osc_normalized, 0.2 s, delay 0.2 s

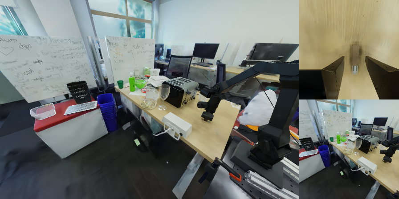R 272 -106 24, 0 -1 -100, 22 -97 1, 36. Camera 140 520 476, 67 -52 -53, -60 -80 2

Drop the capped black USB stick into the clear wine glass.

[0.002, 0.007, -0.004, -0.003, 0.001, 0.000, 0.31]
